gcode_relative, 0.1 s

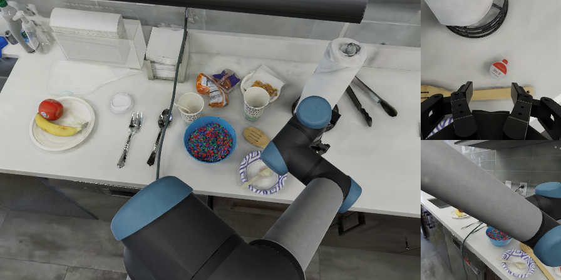R 570 -375 100, 20 -22 -96, -65 -76 4, 55. Camera 142 -74 950, 46 0 -89, 0 -100 0

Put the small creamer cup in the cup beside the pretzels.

G91 G1 X-0.1 Y-1.5 Z0.7 A0.4 B0.1 C0.1 S55.3
